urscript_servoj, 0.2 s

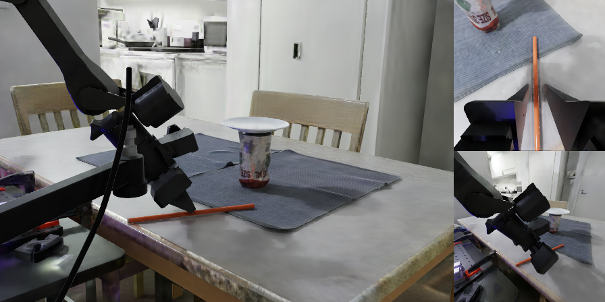R joints -47 107 51 2 -12 -16, 313 -284 25, 54 -28 -79, -46 -89 0, 26. Camera -193 -878 318, 69 68 -25, 70 -71 1
servoj([-0.8210, 1.8606, 0.8856, 0.0322, -0.2097, -0.2749])
rq_move(178)

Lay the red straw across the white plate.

servoj([-0.8183, 1.8810, 0.8960, 0.0448, -0.2076, -0.2676])
